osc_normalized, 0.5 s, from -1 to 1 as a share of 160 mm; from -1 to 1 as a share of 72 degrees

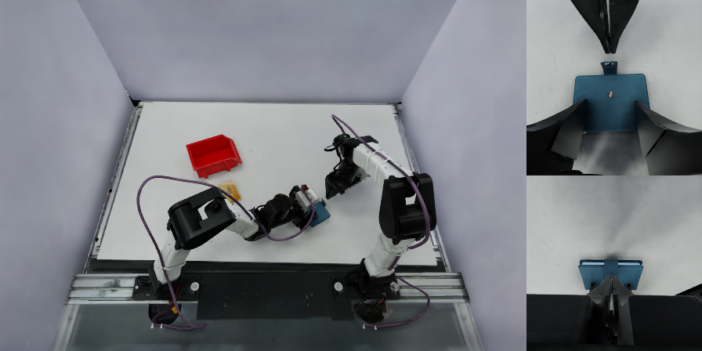R 288 -220 59, -2 0 -100, -86 -51 2, 3. L 250 -153 33, 45 -84 -31, -88 -48 0, 59. Camera -164 9 946, 51 0 -86, 0 -100 0

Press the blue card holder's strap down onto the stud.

[-0.112, 0.186, -0.075, 0.001, 0.001, 0.003, 0.95, 0.000, 0.000, 0.000, 0.000, 0.000, 0.000, -0.28]
